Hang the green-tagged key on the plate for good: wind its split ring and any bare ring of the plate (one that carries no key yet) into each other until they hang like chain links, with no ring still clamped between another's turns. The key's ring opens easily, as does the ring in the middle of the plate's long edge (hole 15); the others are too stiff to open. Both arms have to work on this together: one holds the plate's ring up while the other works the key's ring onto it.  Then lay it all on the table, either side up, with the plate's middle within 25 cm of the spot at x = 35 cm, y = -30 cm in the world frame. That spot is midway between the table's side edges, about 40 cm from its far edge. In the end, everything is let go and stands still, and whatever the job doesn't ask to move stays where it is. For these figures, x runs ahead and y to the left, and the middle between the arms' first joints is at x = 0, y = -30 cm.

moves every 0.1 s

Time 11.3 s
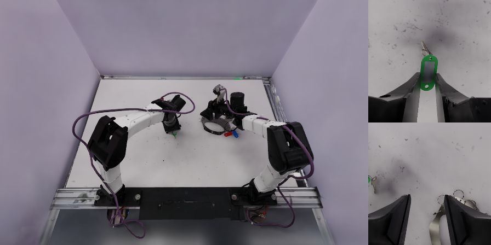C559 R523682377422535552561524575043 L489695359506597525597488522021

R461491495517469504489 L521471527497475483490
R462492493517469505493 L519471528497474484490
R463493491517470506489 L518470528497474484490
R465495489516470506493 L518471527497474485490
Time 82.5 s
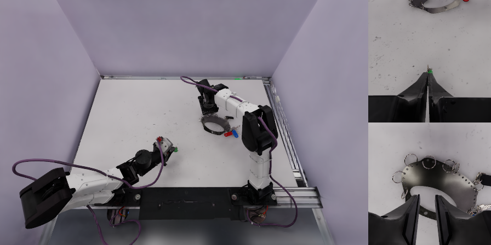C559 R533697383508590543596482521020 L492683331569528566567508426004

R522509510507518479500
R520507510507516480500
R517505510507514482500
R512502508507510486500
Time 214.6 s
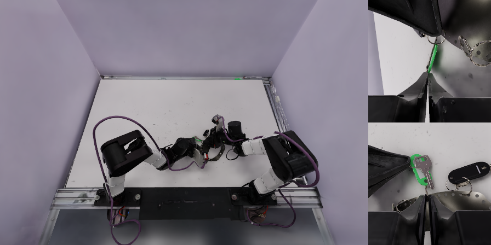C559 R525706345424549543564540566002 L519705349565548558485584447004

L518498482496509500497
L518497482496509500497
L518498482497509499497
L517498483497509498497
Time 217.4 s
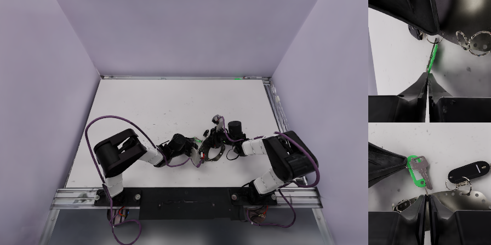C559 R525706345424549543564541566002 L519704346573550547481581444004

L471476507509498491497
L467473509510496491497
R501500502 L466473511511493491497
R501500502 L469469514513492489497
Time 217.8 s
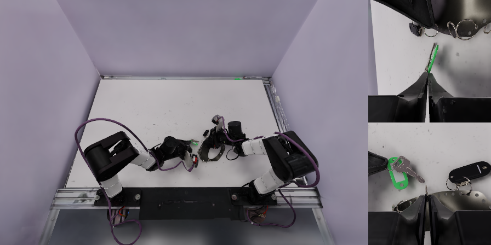C559 R525706345424549543563541566002 L513701341578545544483582445004

L473470517514491489497
L475473519513491490497
L477475521512490491497
L480476522512490493497
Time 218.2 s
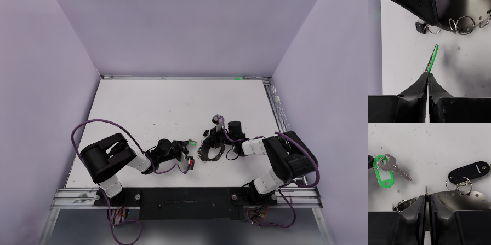C559 R525706345425549544564540566002 L511698340581539544488585448004

L482478523511490494497
L483480523510490495497
L482482523509490496497
L481484523508489497497
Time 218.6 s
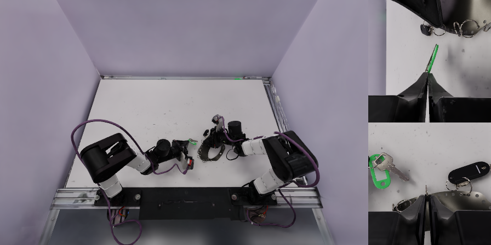C559 R525706345425549544564540566002 L511697340582536545490586450004

L481485522508489497497
L483486520508490497497
L489488515507493498497
L494492510505495499497
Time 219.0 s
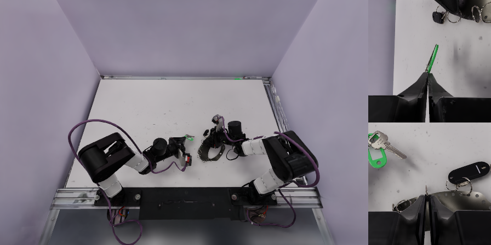C559 R525706345425549544564540566002 L507694345579532553495589454004

L498495505502497499497
L499498502
hold
hold
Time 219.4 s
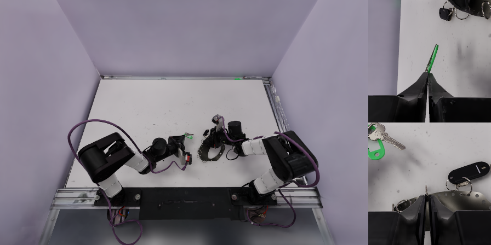C559 R525706345425549544564540566002 L506693346578530555497590456004

L501501499
L501502499
L501502499
L501502499
L501502499
L501502499
L501502499
L506504503502500503497
R500499499 L511506507504500505497
R500498499 L516508510506499507497
R500496499 L518511512508498508497
R500494499 L519513509508499509497
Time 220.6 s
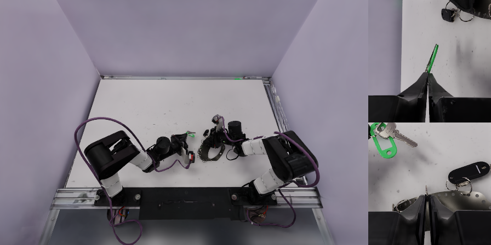C559 R525706345425549544564540566002 L510695349576531557494591459004

R500492499 L518512509509498509497
R500491499 L518508510510498508497
R500489500 L518506510510498507497
R499488501 L519506508510498507497
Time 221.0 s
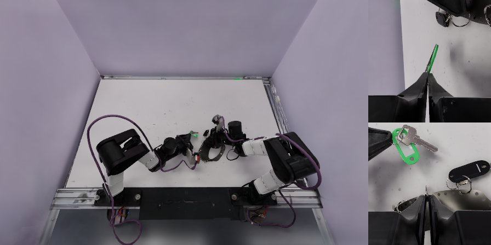C559 R525705344425550543564541565002 L514698351573533560487593465004

R499487502 L520506507511498507497
R498488503 L521505505510498507497
R498488504 L519503503509498506497
R498489505 L513501502507498504497
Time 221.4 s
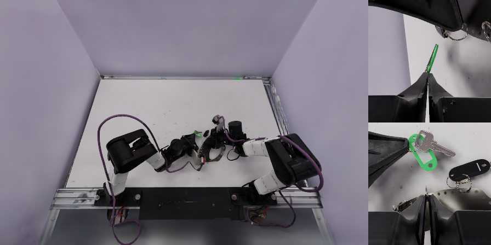C559 R526705344425551543564541565002 L520700351572532562483594472004

R498489506 L510502500505499503497
R498488506 L508504499504499503497
R498488506 L508504499503499502497
R498489506 L510503497503500502497
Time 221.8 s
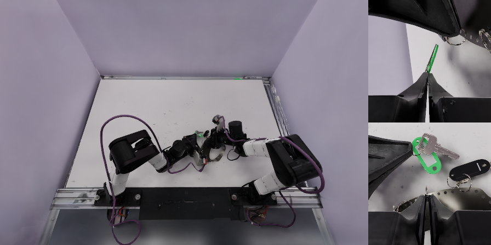C559 R526704344425550543564541565002 L521700351571532563482595473004

R497491506 L510502497
R498495504 L510502496
R499498502 L511503495
L508504497
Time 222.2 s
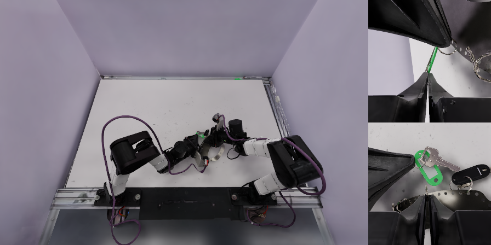C559 R525702345425549544564540565002 L523699350571531563482595474004

L506505498
L504505500
L504505500
L504505500
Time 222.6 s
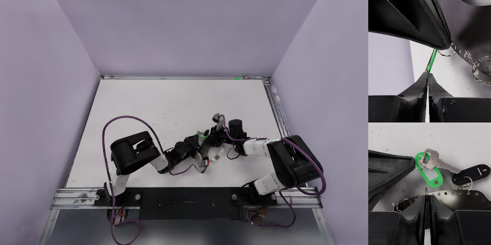C559 R525702345425549544564540566002 L523699350571531564482595474004

L504505500
L504504500
L503502499
hold
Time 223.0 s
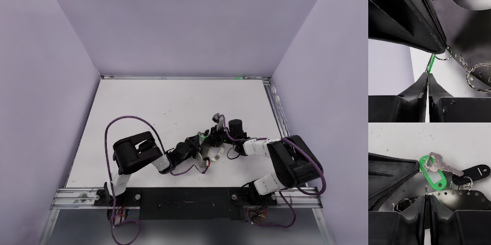C559 R525702345424549543564540566002 L525701350570531564480595475004

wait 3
R500498500 L501500499
R500497500 L502500498
R500495500 L502500497
R500494500 L503500497
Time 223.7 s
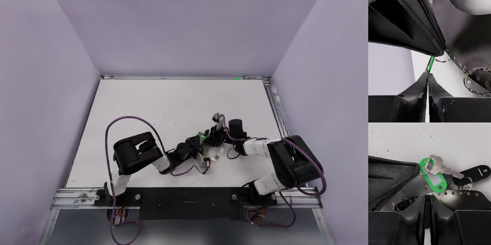C559 R525702345424549543564540566002 L525700349570531564480595476004

R500495500 L502501497
R500497499 L501501498
L500501497
L499501496
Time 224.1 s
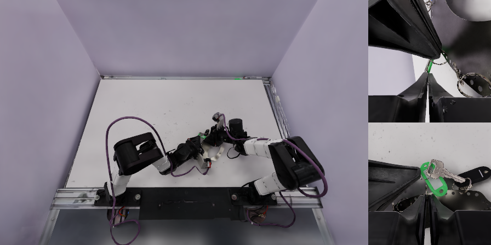C559 R525701345424549543564540566002 L526700348570531564480595476004

L497501495
L495501494
L493501493
L491501492
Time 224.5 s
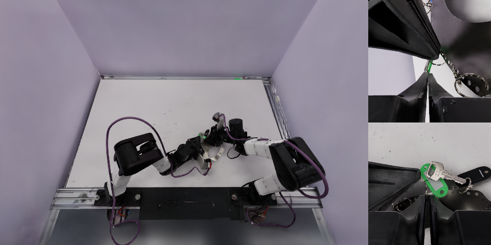C559 R525701345424549543564540566002 L526700348570531564480595477004

L490501491
L490501490
R500499502 L490500490
R500499502 L489500490
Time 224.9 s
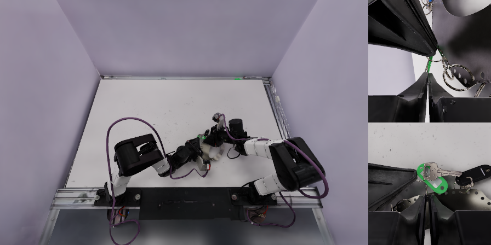C559 R525701344424549543564541566002 L524701346570531565480595477004

R500499502 L489499490
R500499502 L489498490
R500499503 L492496492
R501499502 L495492495
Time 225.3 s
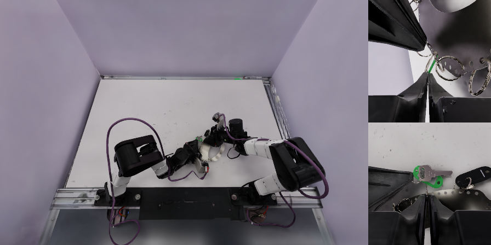C559 R525701344424549543563541566002 L523703344569533564477594476004

R501500502 L496490497499499497497
L496491497499499497497
L496491497499499497497
L496493497
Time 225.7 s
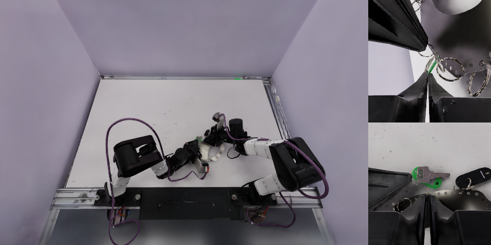C559 R525700345424549543563540566002 L522702344570532564478595476004

L496494498
L497497499
L498500499
L499502499
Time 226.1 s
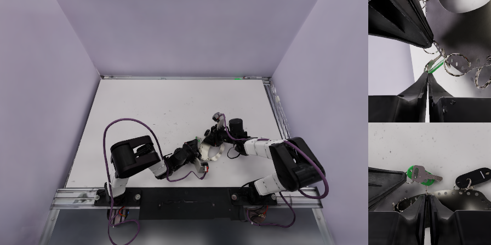C559 R525700345424549543564540566002 L522700343570531564480595475004

hold
hold
hold
L496497502496500495497
L493493503491499490497
